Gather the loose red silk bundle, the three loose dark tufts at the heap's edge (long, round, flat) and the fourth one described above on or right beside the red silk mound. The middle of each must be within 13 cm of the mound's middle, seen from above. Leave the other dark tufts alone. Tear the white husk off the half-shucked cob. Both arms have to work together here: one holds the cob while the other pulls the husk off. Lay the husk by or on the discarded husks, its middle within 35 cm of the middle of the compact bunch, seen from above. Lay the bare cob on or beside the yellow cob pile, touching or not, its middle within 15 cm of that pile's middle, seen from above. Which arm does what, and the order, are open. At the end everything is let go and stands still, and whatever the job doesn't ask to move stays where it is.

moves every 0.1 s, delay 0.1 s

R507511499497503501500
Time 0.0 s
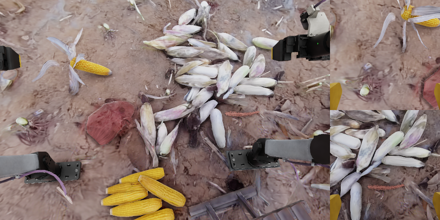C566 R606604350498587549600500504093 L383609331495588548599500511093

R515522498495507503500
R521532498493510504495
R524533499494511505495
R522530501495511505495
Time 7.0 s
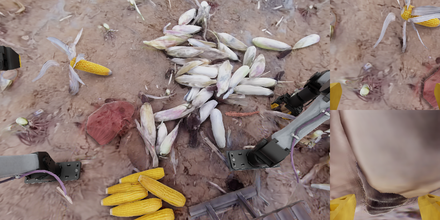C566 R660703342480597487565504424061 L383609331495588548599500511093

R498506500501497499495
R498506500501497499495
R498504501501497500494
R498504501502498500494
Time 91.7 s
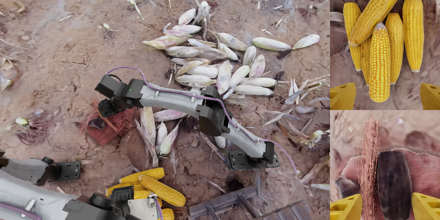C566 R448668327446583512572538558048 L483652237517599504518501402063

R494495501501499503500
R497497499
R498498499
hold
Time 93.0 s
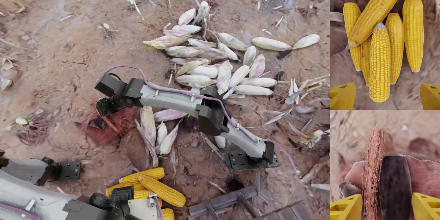C566 R446667328443581512570540559048 L483652237517599504518501402063

R530459507502493500500
R540462514504488500500
R541462523506486503500
R541469525508483505500
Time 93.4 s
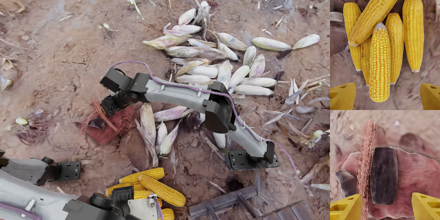C566 R453663330445583509567538564048 L483652237517599504518501402063

R537475523508481506500
R534480519509479506505
R532480517509478507506
R533482516509477508505
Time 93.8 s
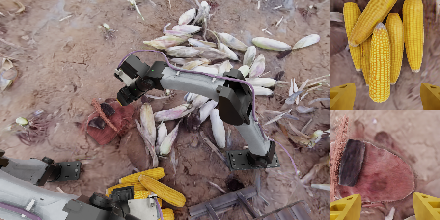C566 R466663339444583504557535574051 L483652237517599504518501402063

R533483517509477508500
R532486517510478508500
R531489515510478508500
R531494512509478507500
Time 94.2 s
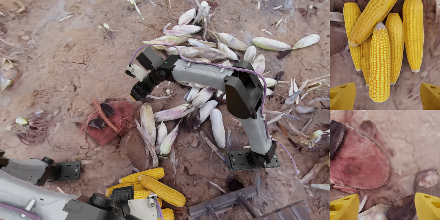C566 R477666346442581498542531585054 L483652237517599504518501402063

R530496511509478507500
R530498511509478507500
R530501511508478507500
R521498504506483506500
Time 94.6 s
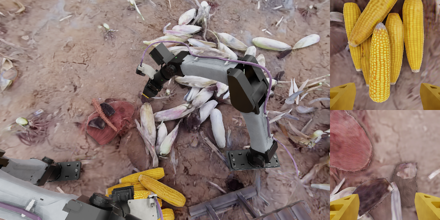C566 R486670352440580493525526593054 L483652237517599504518501402063

R519502501504484504505
R519508497503485502505
R520512497501486502500
R519514496499489500500
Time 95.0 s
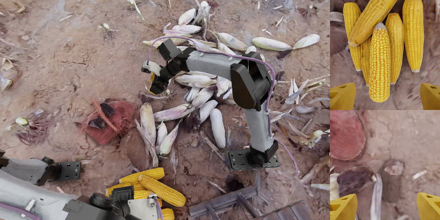C566 R491670357437577492510519598059 L483652237517599504518501402063

R520517495497491499500
R518517492496492498500
R517514490496492498500
R516513491495493498500
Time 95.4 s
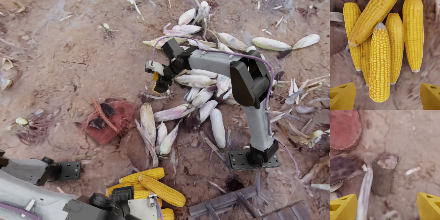C566 R494673359437577490503515599059 L483652237517599504518501402063

R516512491495494498500
R515511492495495498500
R514509492495495499500
R512507492495496499500
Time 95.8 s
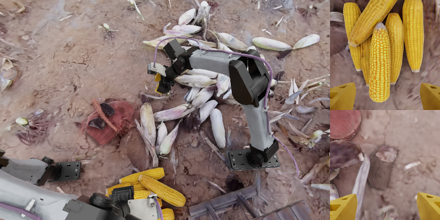C566 R497675360438577488498513599059 L483652237517599504518501402063

R511505491494497499500
R509504490494497499500
R507502489494498499500
R507502489494498499500
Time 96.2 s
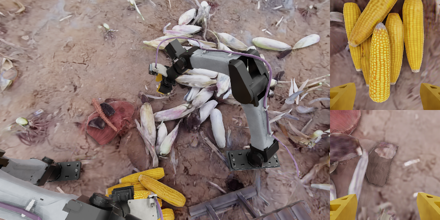C566 R498676360438577488496512599059 L483652237517599504518501402063

R507502490493499499500
R507502490493499499500
R506502491494500499500
R504501494496500499500
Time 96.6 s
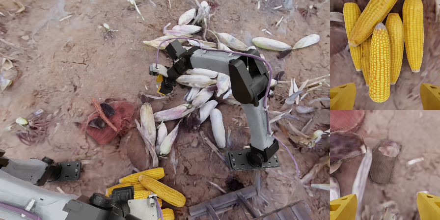C566 R499677359438577485495515599059 L483652237517599504518501402063

R502501496
R502501497
hold
hold
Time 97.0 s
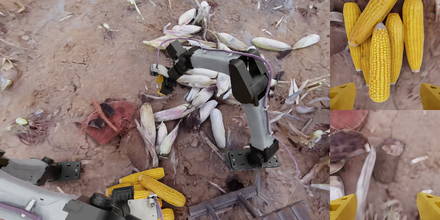C566 R499677358439577483495518598059 L483652237517599504518501402063

hold
R495508498
R490514497499500501500
R486521494
R481525495498501502500
R478521495
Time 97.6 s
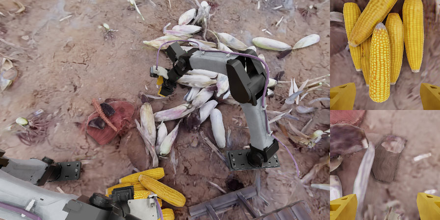C566 R499681358439577481495520598059 L483652237517599504518501402063

R476517494
R476513495501500503500
R476511497502501503500
R478509498502501503500
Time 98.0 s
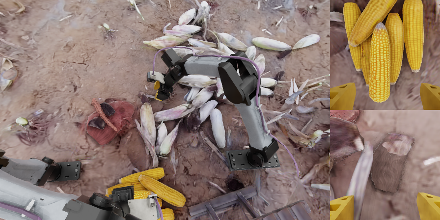C566 R495687355440577480495522597059 L483652237517599504518501402063

R478507500503501503500
R479505501503501503500
R477509500503500503500
R476512498503500502500
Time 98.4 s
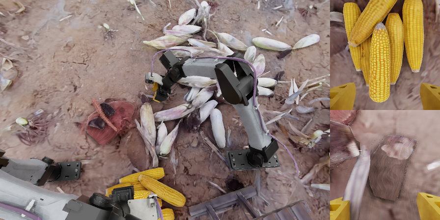C566 R493689356439577480496522597059 L483652237517599504518501402063

R476515495503499502500
R479518493503499501500
R485517493
R492512499
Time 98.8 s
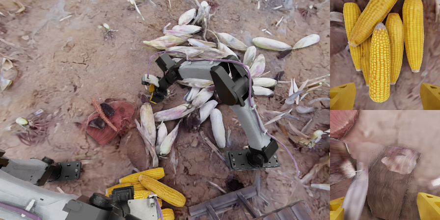C566 R489691355437575480494521598059 L483652237517599504518501402063

R494509503
R495510502
R495511502
R495511501
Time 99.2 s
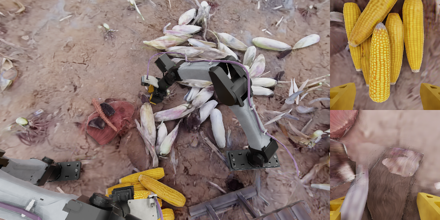C566 R488692354437575480494520598059 L483652237517599504518501402063

R496511501
R496511501501502499495
R497511500501501499495
R497511500501501499494
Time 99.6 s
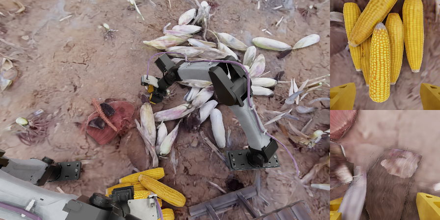C566 R488692355437575481494520598056 L483652237517599504518501402063

R498511499500501498494
R499510498500501498494
R500510497499501497494
R501510495499501497494
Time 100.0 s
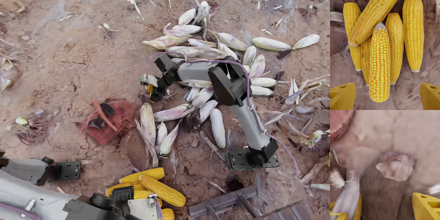C566 R487692356435574482494518598048 L483652237517599504518501402063

R501510495498500497494
R502509494498500497494
R502509493498500497494
R503509492498499497494
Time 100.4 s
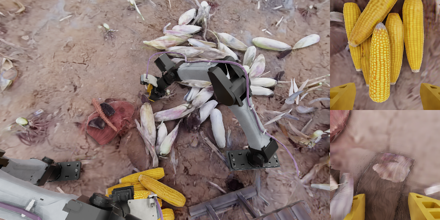C566 R487693357435574484495517598039 L483652237517599504518501402063

R502508492498499497494
R502508491497499497494
R503508490497499497494
R503507489496499497494
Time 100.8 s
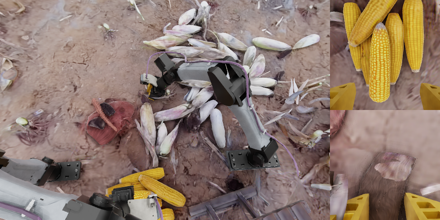C566 R486693358435575486496516599031 L483652237517599504518501402063

R503507489496499497494
R504507489496499497494
R504507489496499497494
R504507489496499497494
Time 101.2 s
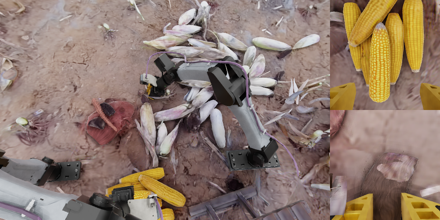C566 R486693358435574486496515599023 L483652237517599504518501402063

R505507489496499497500
R505507489496499497500
R505507490496499497500
R505507490496499497500
R505500490496499497495
R505494490496499497507
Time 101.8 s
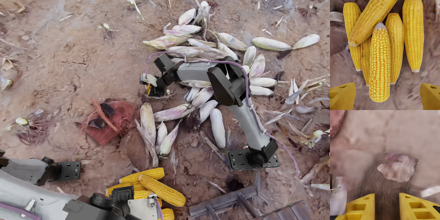C566 R486693358435574486496515599020 L483652237517599504518501402063

R510488495496499497500
R516482501496499497500
R519469505496499497500
R522456509497499498500
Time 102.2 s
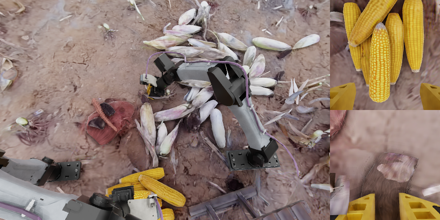C566 R486693357436575484496517598020 L483652237517599504518501402063

R519437510
R515418511
R509418516504500505500
R504423521508500509500
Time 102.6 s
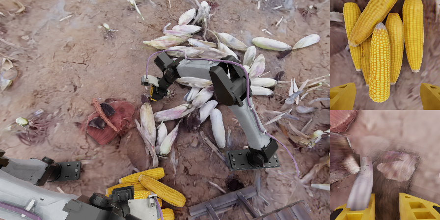C566 R491690352445579475497528596020 L483652237517599504518501402063

R498431527511500512500
R494422526512501513500
R492423528513501514500
R490424531515501515500
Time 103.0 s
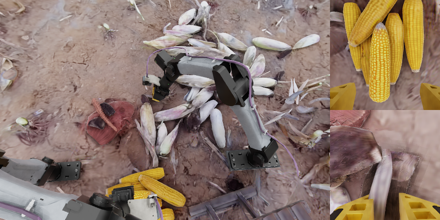C566 R493687350448581471498532595020 L483652237517599504518501402063

R489428532515501516500
R490432531515501515500
R490434531514501515500
R490434531515501515500
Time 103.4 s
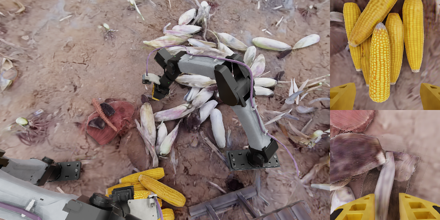C566 R493684351448581472497532595020 L483652237517599504518501402063

R488423525514501515500
R491434518511500512500
R492451509508499509500
R496473502504499505500
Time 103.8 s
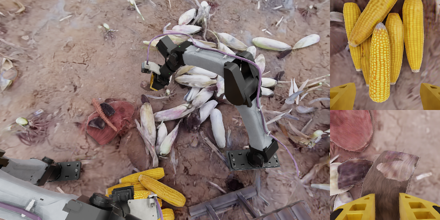C566 R491670357440577481497522598020 L483652237517599504518501402063

R500487498
R499488498
R499488499502499503500
R499488499502499503500
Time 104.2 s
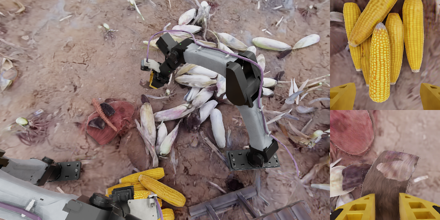C566 R491668357439577481496521598020 L483652237517599504518501402063

R499489499
R499492499
hold
R500503500
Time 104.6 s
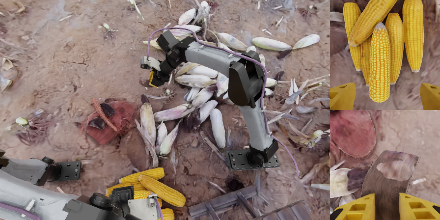C566 R490664357437576482495520598020 L483652237517599504518501402063

R500504500
R499503501
R498501502
R498500502
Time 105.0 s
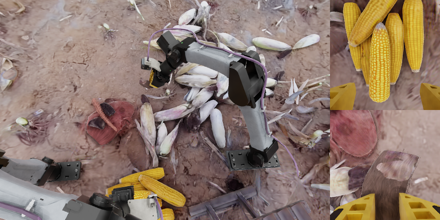C566 R491665356438576481495520598020 L483652237517599504518501402063

R499501502
hold
hold
hold
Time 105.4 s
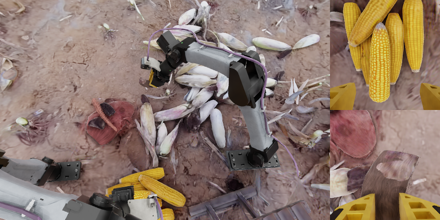C566 R490664357437576482495519598020 L483652237517599504518501402063

R492498492499503499500
R483496484500505499500
R476493477500509499500
R469488471500511499500
R466483472502513500500
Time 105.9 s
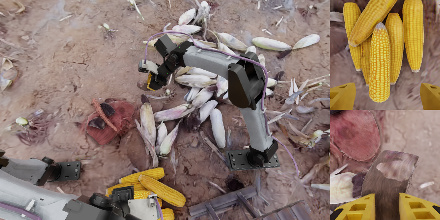C566 R487666352438576482497521598020 L483652237517599504518501402063

R467482478502515501500
R470485482502517500500
R470487483502518500500
R470489482502518500500
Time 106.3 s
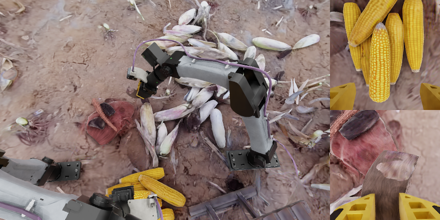C566 R477662341436576487504520598020 L483652237517599504518501402063

R470488481502518500500
R470487482503519501500
R470487483503520501500
R469486483503520502500
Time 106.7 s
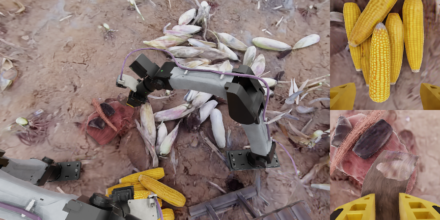C566 R468661331437577494515520597020 L483652237517599504518501402063

R468486484503520502500
R466484485504520503500
R464484487504520503500
R463493487503519502500
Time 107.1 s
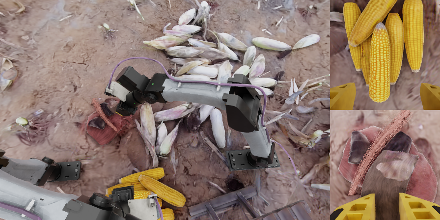C566 R459658321436577502526519595020 L483652237517599504518501402063

R465505487502519500500
R470525492501518497500
R477536496500516495500
R483536502500514495500
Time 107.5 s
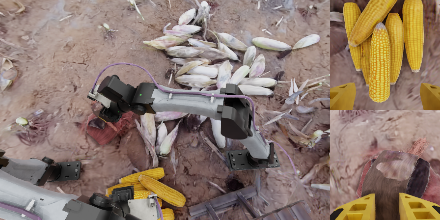C566 R447653314432573510534519592020 L483652237517599504518501402063

R488532508501512495500
R490526510501510496500
R491523509502508497500
R493524507502507497500
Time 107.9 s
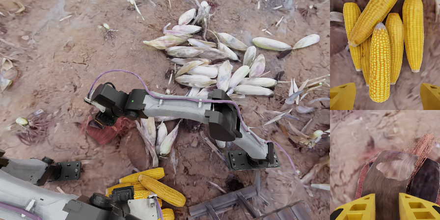C566 R443659314434574513539519590020 L483652237517599504518501402063

R495523506501507497500
R494522506501506497500
R492521506502506498500
R492521506502506498500
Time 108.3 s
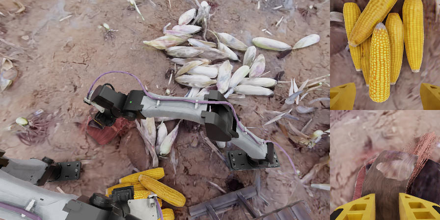C566 R442662315435575514540519589020 L483652237517599504518501402063

R493522506502506497500
R495521505502505497500
R497518505501505497500
R499517504501505497518
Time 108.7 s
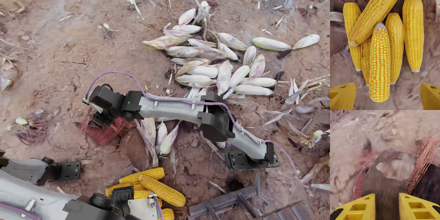C566 R440663316434574514541519589020 L483652237517599504518501402063

R499517504501505497518
R499517504501505497511
R499517504501505497500
R499516503501505497500
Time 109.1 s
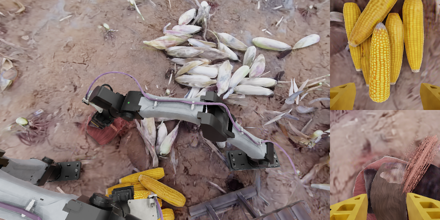C566 R440664316435574515541519589037 L483652237517599504518501402063

R500512502501504497500
R500504500
hold
hold
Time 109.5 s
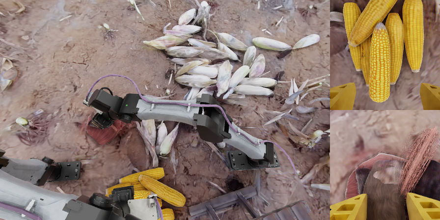C566 R440668317437576518545517588037 L483652237517599504518501402063

hold
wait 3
R504483499
R509468497
R521461496500504501500
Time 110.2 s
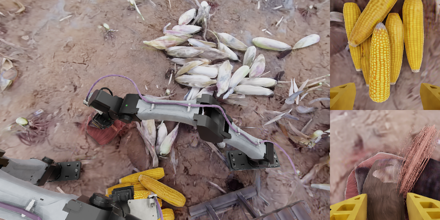C566 R440668317439577518546516587037 L483652237517599504518501402063

R530452496499508502500
R540452496499513504505
R541458497499517506505
R542470498499520506505
